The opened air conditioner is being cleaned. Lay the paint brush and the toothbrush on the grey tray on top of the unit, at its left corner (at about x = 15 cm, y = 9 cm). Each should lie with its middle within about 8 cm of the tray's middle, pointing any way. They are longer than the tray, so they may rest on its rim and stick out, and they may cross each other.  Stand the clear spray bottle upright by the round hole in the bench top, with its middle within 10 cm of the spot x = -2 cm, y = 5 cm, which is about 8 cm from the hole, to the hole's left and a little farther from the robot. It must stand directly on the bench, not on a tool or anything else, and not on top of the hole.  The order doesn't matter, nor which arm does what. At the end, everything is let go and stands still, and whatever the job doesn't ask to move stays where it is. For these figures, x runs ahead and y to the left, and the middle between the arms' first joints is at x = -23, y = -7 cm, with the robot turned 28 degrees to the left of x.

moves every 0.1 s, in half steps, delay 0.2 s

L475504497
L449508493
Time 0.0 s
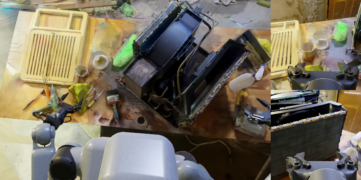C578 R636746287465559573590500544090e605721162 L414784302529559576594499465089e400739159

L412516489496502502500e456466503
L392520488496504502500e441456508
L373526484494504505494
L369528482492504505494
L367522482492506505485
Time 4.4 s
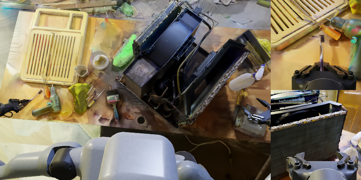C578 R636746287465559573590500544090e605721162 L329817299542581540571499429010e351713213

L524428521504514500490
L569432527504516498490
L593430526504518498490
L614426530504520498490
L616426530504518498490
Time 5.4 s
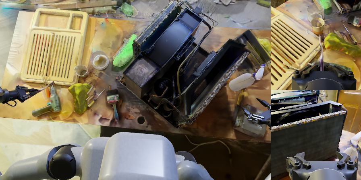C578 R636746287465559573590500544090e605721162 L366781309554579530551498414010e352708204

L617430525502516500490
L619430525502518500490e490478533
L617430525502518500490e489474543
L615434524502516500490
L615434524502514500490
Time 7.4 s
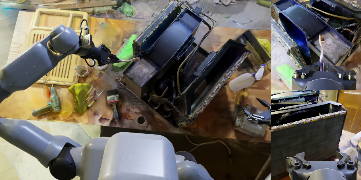C578 R636746287465559573590500544090e605721162 L486721331562578503507498400010e371663273

L587502519501504506490
L561520509501500506490e566462529
L539528506501498506490e552460513
L511520505
L502506504
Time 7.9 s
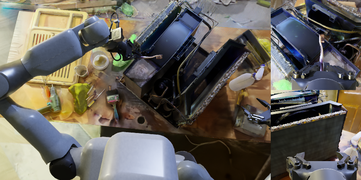C578 R636746287465559573590500544090e605721162 L505722334559581501504499400010e389651284

L498498504
hold
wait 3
L500516500
L500534500
L500546496e514488500
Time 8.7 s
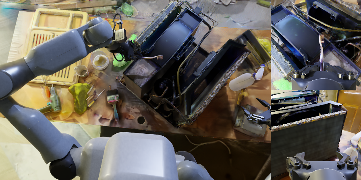C578 R636746287465559573590500544090e605721162 L506724335558581502505500400010e392648285

L498544496e520478496
L496532498
L498524498
L500514498500502500520e514484497
L500508496500502500520e511482495
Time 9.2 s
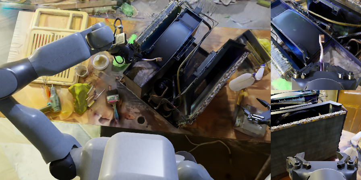C578 R636746287465559573590500544090e605721162 L506732335558581502505499400010e394646285

L496502498500500502517
L500502496498500500506
hold
hold
hold
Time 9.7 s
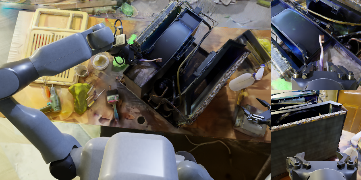C578 R636746287465559573590500544090e605721162 L506733334558581502504499400029e395644283

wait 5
L488474499
L476448499
L458432501502504500500e489456451
L445436496502510502500e488454445
L424462486504520504500
L413482475502528504500
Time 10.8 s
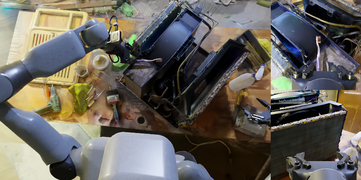C578 R636746287465559573590500544090e605721162 L499723331557582498499498400029e392641278

L402514464501534506505
L403532460503540506505
L412558453501540506506
L426574452501540506500
L446598450500542504505
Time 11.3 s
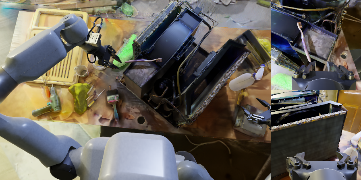C578 R636746287465559573590500544090e605721162 L475727322549585482466500406034e384642272

L463612452500542504500
L477618452500542504505
L485616453502544504500
L491610457502544504506
L493606458500544504500e524544554
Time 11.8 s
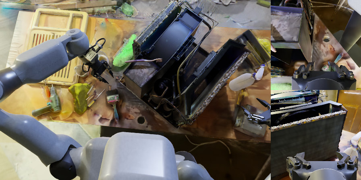C578 R636746287465559573590500544090e605721162 L465755311535588467432500427040e383650278

L494602460502544504505e526548554
L500600462502544502500
L500598460502542502505
L500602460502542502500
L500594462502536500500
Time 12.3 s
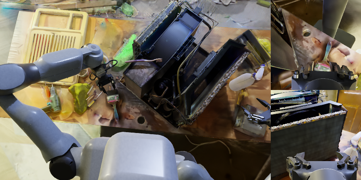C578 R636746287465559573590500544090e605721162 L463782303517590460409499459046e391660291

L500586464500528500500
L499566472500518500500
L502552478500510500500e508540517
L501528492e501526508
L506508497
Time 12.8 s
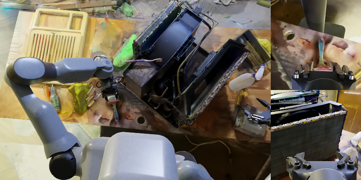C578 R636746287465559573590500544090e605721162 L462801295506591458402498481049e398670299

L505498506
L502498504
L502498504
L502498504
L502498504
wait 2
